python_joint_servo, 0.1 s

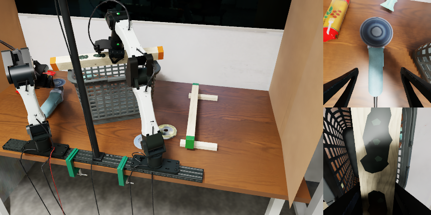R joints 37 116 145 -91 -3 -76, 345 17 333, 36 32 -88, 83 32 45, 39. L joints 34 85 59 -35 21 25, 327 405 148, 58 -2 -81, 6 -100 7, 83. Camera -777 -413 853, 81 14 -56, 18 -98 1
right.servo_j([0.641, 2.021, 2.523, -1.582, -0.044, -1.330])
right.gripper.move(0.039)
left.servo_j([0.591, 1.487, 1.025, -0.615, 0.365, 0.439])
left.gripper.move(0.083)

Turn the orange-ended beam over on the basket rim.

right.servo_j([0.616, 2.008, 2.446, -1.534, -0.089, -1.314])
right.gripper.move(0.000)
left.servo_j([0.600, 1.499, 0.913, -0.589, 0.257, 0.474])
left.gripper.move(0.084)
